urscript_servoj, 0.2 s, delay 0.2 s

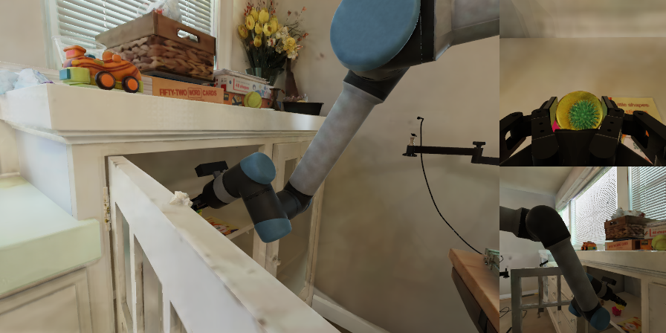R joints -192 9 54 -209 -92 1, 861 -58 86, 80 -20 -57, -25 -97 0, 52. Camera 446 502 352, 39 -90 -19, -91 -40 5
servoj([-3.3561, 0.1624, 0.9499, -3.6473, -1.5978, 0.0209])
rq_move(100)

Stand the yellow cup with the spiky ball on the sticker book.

servoj([-3.4901, 0.2006, 0.9398, -3.6726, -1.4880, -0.0562])
rq_move(220)
